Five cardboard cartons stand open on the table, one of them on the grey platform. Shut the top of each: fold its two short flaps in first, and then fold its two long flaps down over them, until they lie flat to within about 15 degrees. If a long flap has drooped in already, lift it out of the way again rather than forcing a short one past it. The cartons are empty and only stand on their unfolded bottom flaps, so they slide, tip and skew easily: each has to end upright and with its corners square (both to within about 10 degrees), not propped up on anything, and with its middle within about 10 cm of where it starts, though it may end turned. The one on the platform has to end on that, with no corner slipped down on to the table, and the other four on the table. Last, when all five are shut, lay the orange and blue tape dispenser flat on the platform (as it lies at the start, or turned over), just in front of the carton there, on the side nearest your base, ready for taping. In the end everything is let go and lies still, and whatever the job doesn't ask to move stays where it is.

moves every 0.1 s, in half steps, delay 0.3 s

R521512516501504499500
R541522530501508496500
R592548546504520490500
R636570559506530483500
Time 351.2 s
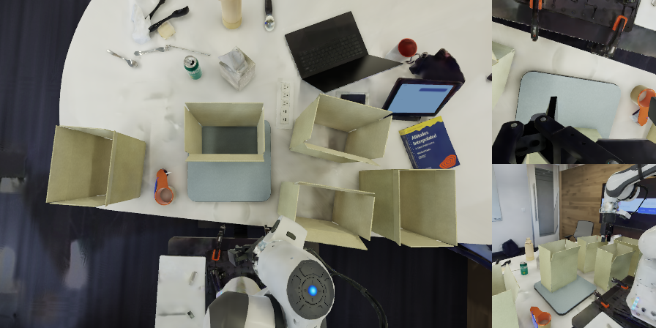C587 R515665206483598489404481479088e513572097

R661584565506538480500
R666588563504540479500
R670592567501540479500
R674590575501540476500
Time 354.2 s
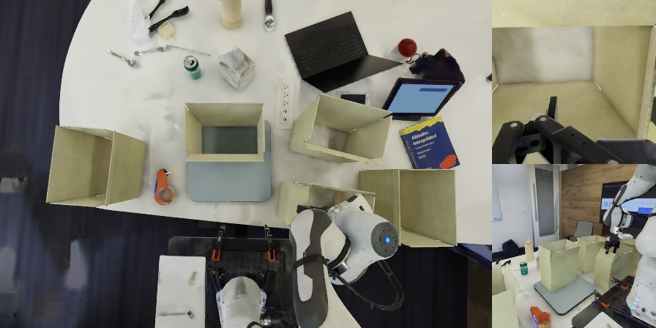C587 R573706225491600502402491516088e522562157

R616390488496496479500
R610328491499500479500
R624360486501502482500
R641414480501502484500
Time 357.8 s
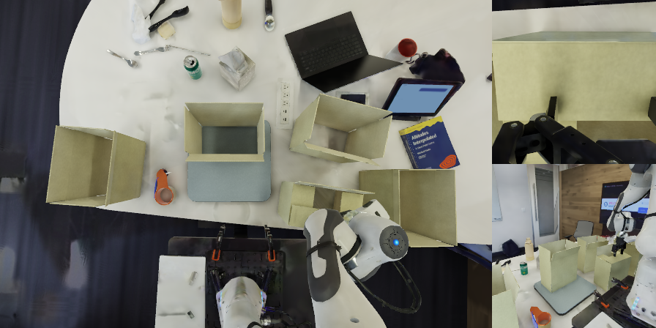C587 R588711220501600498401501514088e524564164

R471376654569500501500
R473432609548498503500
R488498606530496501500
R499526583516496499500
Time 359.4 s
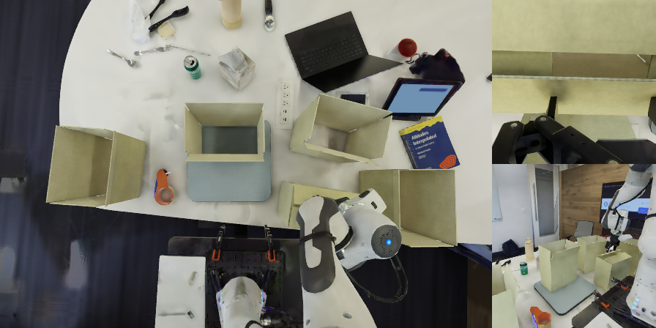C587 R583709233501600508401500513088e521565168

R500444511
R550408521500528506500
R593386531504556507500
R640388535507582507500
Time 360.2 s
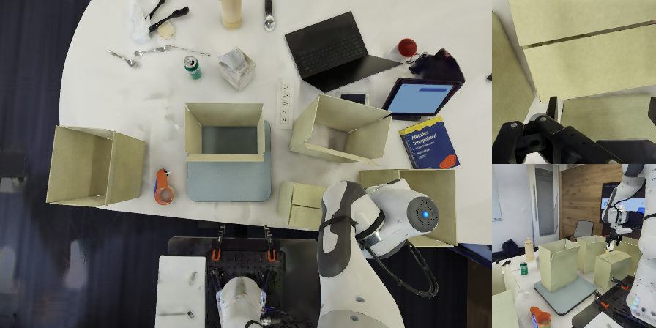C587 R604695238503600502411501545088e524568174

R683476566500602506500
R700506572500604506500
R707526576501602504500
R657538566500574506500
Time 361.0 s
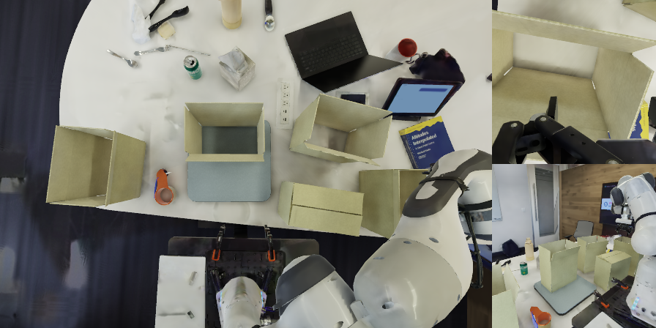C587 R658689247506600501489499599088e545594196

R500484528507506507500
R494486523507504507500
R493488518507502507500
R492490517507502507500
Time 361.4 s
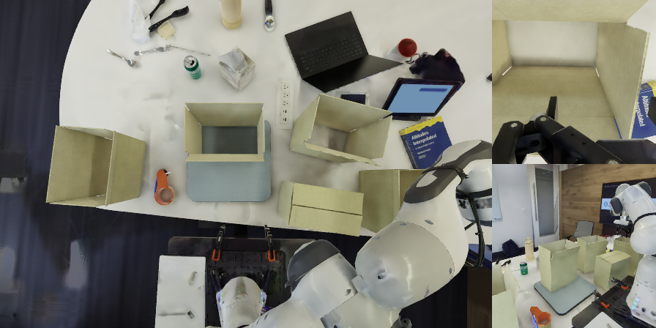C587 R662690251507600500500500600088e551602199

R493492513506502506500
R494496508
R497498506
hold
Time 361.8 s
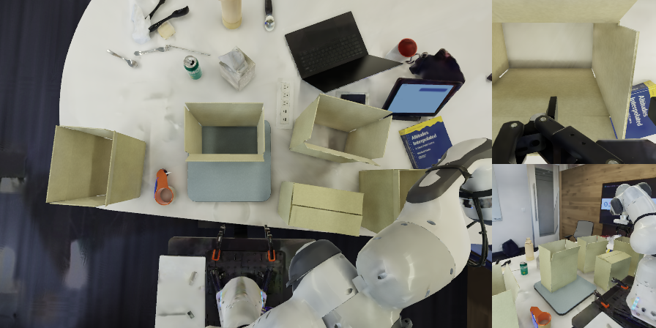C587 R662689252505600502501498600088e551603199

hold
hold
hold
hold
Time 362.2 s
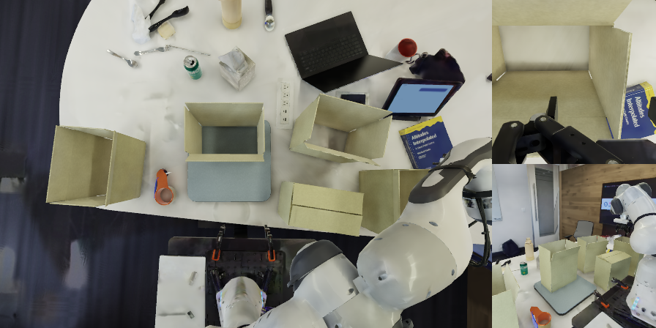C587 R661689253504600503501497600088e552603199

hold
R514528517508498500500
R528558537518496501500
R517592497528496503500
R503616446531494503500
R500596393508496503500
R495562363484496501500
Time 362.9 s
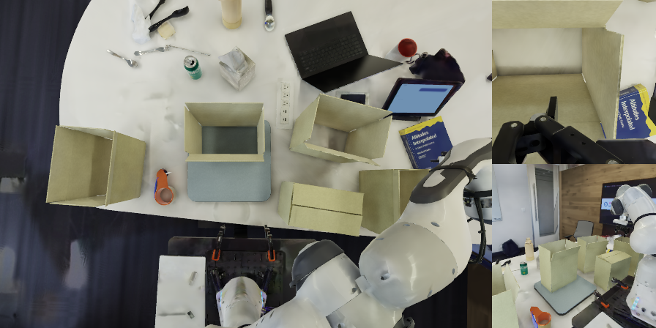C587 R662694257501599510502490599088e554604198

R488554378473496499500
R484568394467494496500
R483516390470492496500
R488460376472494494500
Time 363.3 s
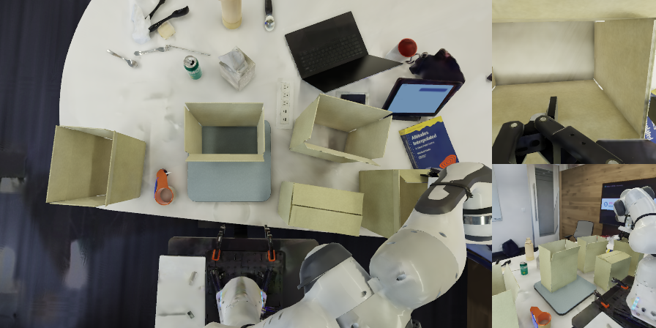C587 R665709240498599510503490599088e557606196

R493380374472494494500
R486324378472494497500
R473358352473496501500
R466416325477498503500
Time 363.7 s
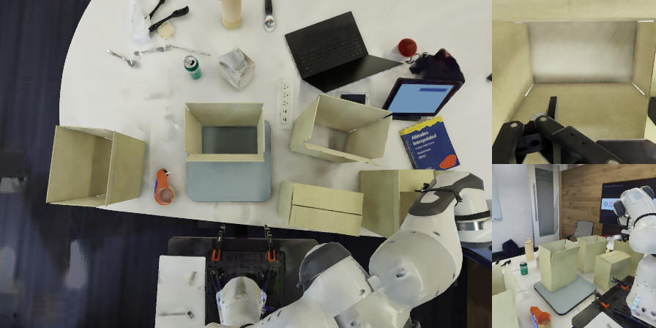C587 R666709225500600496502504600088e556603195

R471516376484498504500
R481586439490496504500
R486594534496492501500
R492578599499492499500
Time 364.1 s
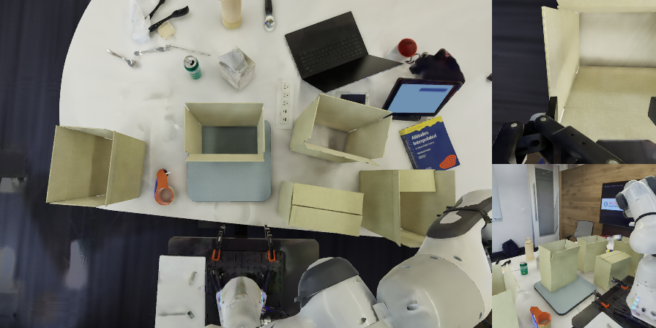C587 R666693204499599485503515599088e553596192

R496566620513494496500
R502560620527496496500
R504568572530498496500
R507576527528500497500
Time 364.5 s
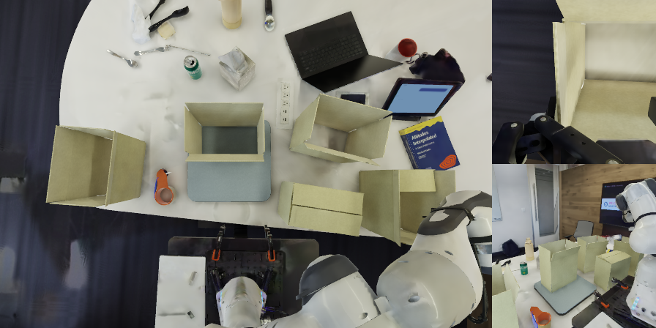C587 R663704213498599486500514599088e554599193

R507518493516498496500
R503462480506496494500
R449410494503494506500
R393378512503494517500
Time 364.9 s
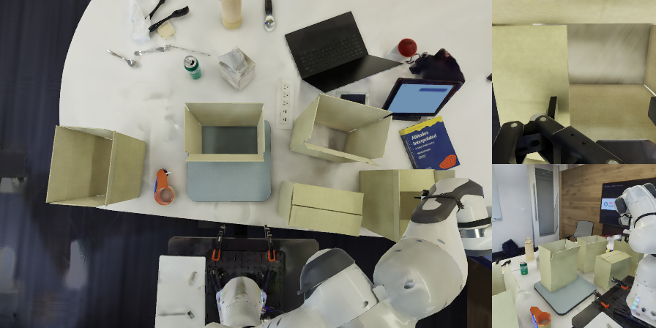C587 R664714223498600499502501600088e556601194

R327366509500494537500
R285366501497496551500
R284426485497496545500
R299486475497498537500
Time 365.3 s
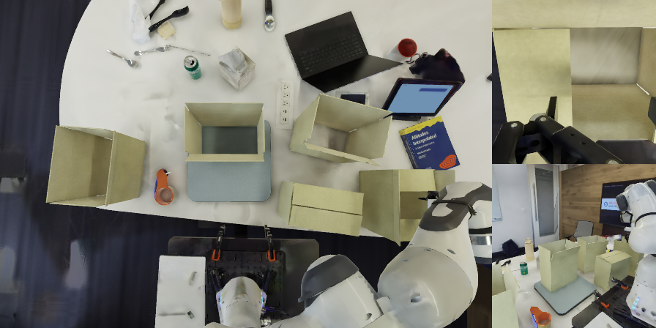C587 R657701225492600501501499600088e553595191

R397554476497498520500
R486596483496498510500
R549566484
R583530487
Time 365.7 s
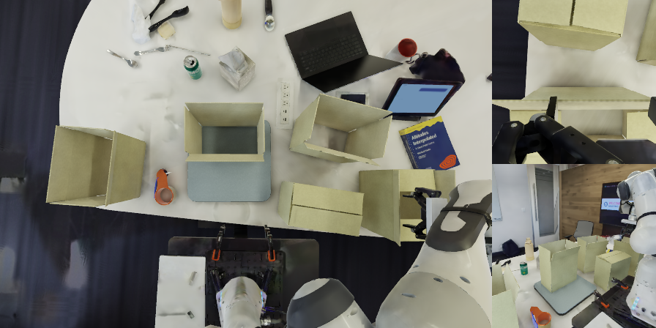C587 R632692227472596501500499600088e547587188

R598516493500496492500
R596514503501494490500
R586534507501494482500
R576556508500494477500
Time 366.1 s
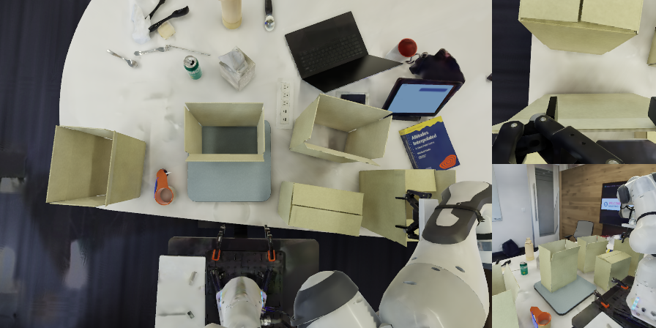C587 R640699224472596500502501600088e552591189

R571574508500494458500
R564584507500492443500
R552562501498492459500
R538536493499494482500
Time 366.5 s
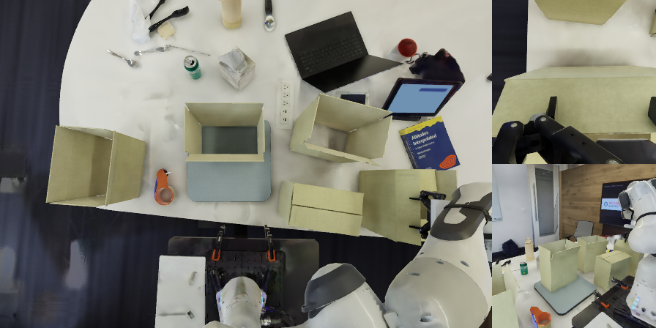C587 R654704225483599501503500600088e556597191

R566466504499494482500
R602406520500496472500
R634356529500494446500
R650330531498496425500
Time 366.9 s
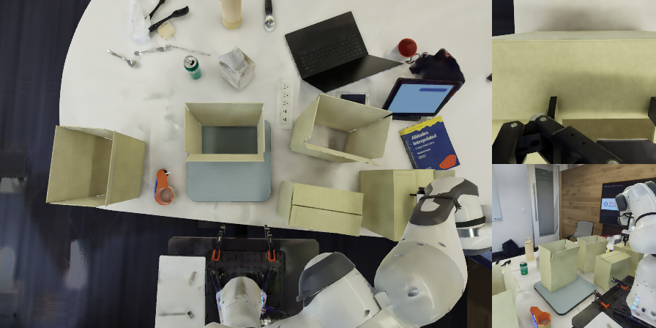C587 R661712226498600500502500600088e555600193

R661398517497498432500
R663472507497498446500
R569550487493498470500
R483602477491498486500
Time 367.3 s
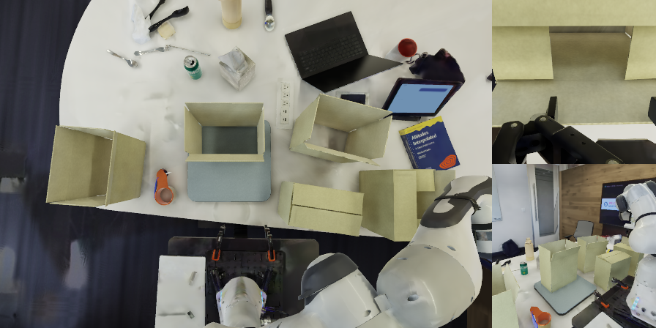C587 R686689232530595504500496600088e557602194

R419590487492498503500
R383552499496496513500
R384538500497498534500
R390544492500498554500
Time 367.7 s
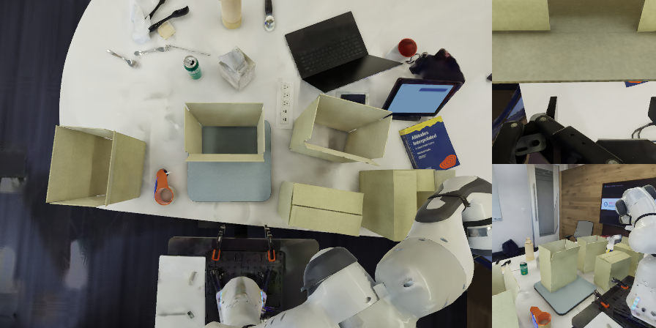C587 R690700229536593501501499600088e558605195

R422552487502498561500
R463556492504498558500
R499538496504496533500
R518528501501494510500
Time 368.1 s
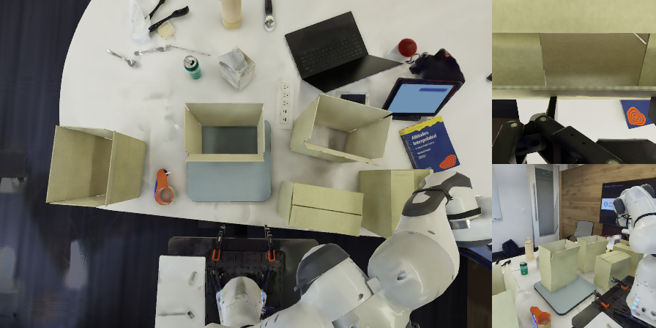C587 R674709230515599499502500600088e557605195

R511490506500494500500
R497450511499494499500
R455422545499470499500
R412404571499446499500
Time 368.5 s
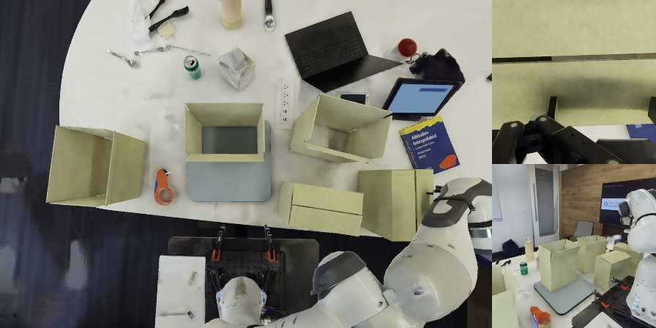C587 R674712228502600501503499600088e563608191

R374408606496420499500
R350420625494404500500
R341436629493398501500
R345448622493398501500
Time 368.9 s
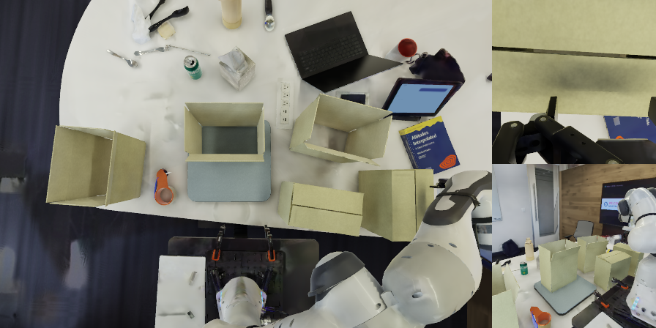C587 R669702239503600503484497599088e560604193

R355456615493398499500
R362462613493398499500
R356472622494396497500
R352478635494392497500
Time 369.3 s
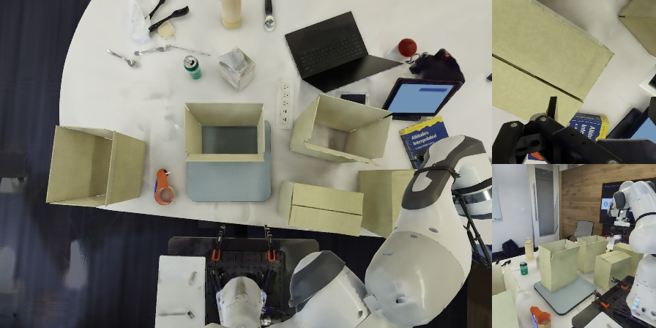C587 R648692264502600503439498579088e550597196

R380486601494410497500
R412490562493432496500
R459494518493458496500
R486498494494474497500
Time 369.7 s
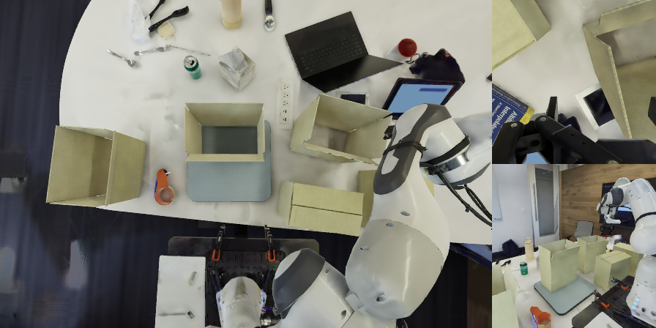C587 R626689285500600504409498541088e544596199

R497498486494484497500
R497498486496488496500
R497498489496488496500
R496498490496490496500
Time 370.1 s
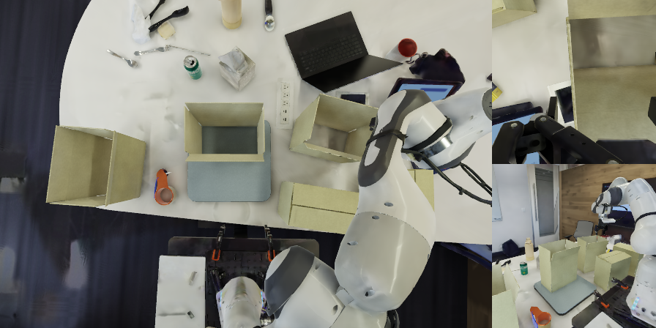C587 R621689289500600503404499529088e542596200

R494498492497492497500
R492498494
R490498496
R492498494
